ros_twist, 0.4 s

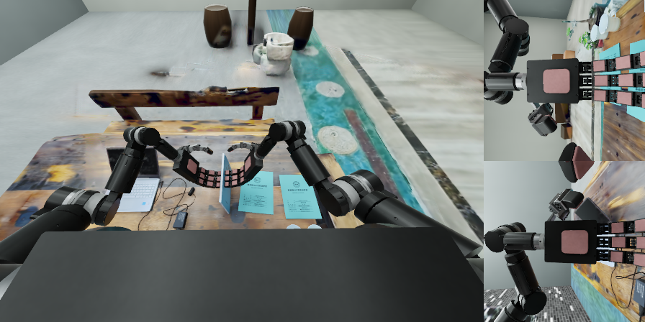R 557 71 315, 75 52 -41, -66 54 -52, 117, tips -37 85 166, 68 207 224, 66 233 198, 63 254 167. L 557 143 295, 77 -54 -35, 63 53 57, 117, tips -33 -92 164, 56 -215 209, 54 -240 182, 50 -260 152. Base. Camera 112 2 963, 55 0 -84, -1 -100 0

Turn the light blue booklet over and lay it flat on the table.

right_twist: {linear: {x: -0.001, y: 0.017, z: -0.007}, angular: {x: -0.01, y: 0.00, z: 0.00}}
right_gripper: {position: 0.117}
right_thumb: {thumb_x: 0.000, thumb_y: 0.000, thumb_z: 0.000}
right_index: {index_x: 0.003, index_y: -0.002, index_z: -0.002}
right_middle: {middle_x: 0.003, middle_y: -0.004, middle_z: -0.004}
right_ring: {ring_x: 0.000, ring_y: 0.000, ring_z: 0.000}
left_twist: {linear: {x: 0.000, y: 0.010, z: -0.004}, angular: {x: 0.02, y: 0.00, z: 0.00}}
left_gripper: {position: 0.117}
left_thumb: {thumb_x: 0.000, thumb_y: 0.000, thumb_z: 0.000}
left_index: {index_x: 0.003, index_y: 0.003, index_z: -0.003}
left_middle: {middle_x: 0.004, middle_y: 0.002, middle_z: -0.002}
left_ring: {ring_x: 0.000, ring_y: 0.000, ring_z: 0.000}
cmd_vel: {linear: {x: 0.000, y: 0.000}, angular: {z: 0.000}}
